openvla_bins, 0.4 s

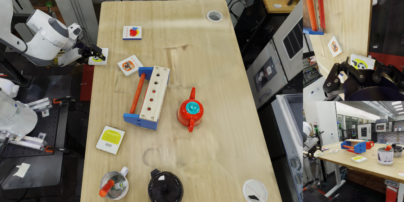R -266 -194 1039, 56 39 73, -83 23 51, 89. Camera 848, 1 -45 -89

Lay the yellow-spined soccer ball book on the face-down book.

133 129 131 128 121 132 255
